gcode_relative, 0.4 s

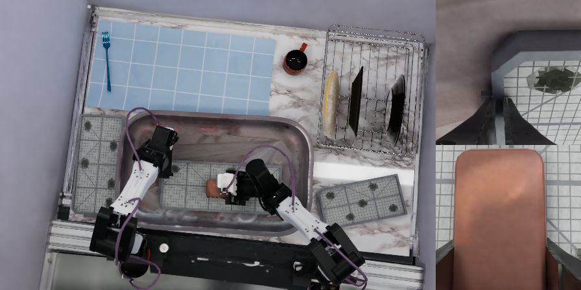R 212 45 43, -8 84 -54, 100 9 -1, 52. L 241 250 28, 9 0 -100, 7 -100 1, 7. Camera 148 55 1505, 14 2 -99, 13 -99 0

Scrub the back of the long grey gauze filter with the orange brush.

T1 G91 G1 X3.8 Y-47.8 Z-3.1 A0.2 B0.2 C-0.1 S13.2
T2 G91 G1 X0.0 Y0.0 Z0.0 A0.0 B0.0 C0.0 S0.0
